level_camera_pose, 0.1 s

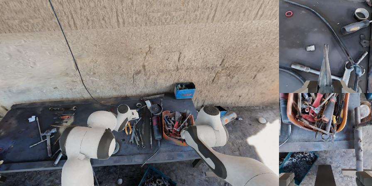R 316 826 379, 1 100 -2, 100 -1 5, 78. L -140 1012 632, -3 96 29, 98 -3 19, 17. Camera 1133, -3 73 68, 100 3 0
R579706345501600498600499505078 L465753408497596529598497519017

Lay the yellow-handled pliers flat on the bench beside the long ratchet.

L456751402500597524598496518000
